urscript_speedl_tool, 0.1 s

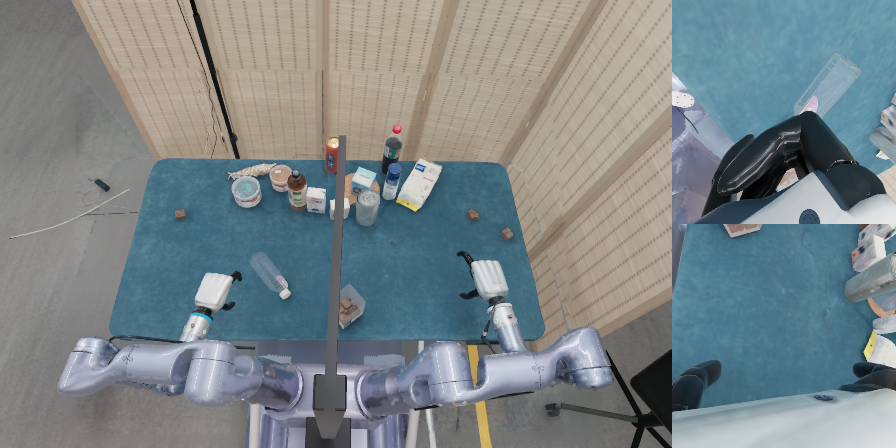R 378 1074 447, -52 79 33, -8 -43 90, 102, tips -16 72 136, -21 161 137, -27 79 86, -39 82 70, -56 79 65. L -273 1141 420, 45 87 21, 24 -35 91, 61, tips 11 89 123, 28 140 140, 30 80 88, 41 82 68, 57 79 64. Camera 1289, 2 87 50, 100 -2 0

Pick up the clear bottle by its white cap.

speedl(in_tool([0.000, 0.000, 0.000, 0.00, 0.00, 0.00]), a=5) # right
rq_move(0) # right
set_thumb([0.000, 0.000, 0.000]) # right
set_index([0.000, 0.000, 0.000]) # right
set_middle([0.000, 0.000, 0.000]) # right
set_ring([0.000, 0.000, 0.000]) # right
set_little([0.000, 0.000, 0.000]) # right
speedl(in_tool([-0.055, 0.034, 0.118, 0.32, 0.28, 0.36]), a=5) # left
rq_move(108) # left
set_thumb([0.000, 0.000, 0.000]) # left
set_index([0.000, 0.000, 0.000]) # left
set_middle([0.000, 0.000, 0.000]) # left
set_ring([0.000, 0.000, 0.000]) # left
set_little([0.000, 0.000, 0.000]) # left
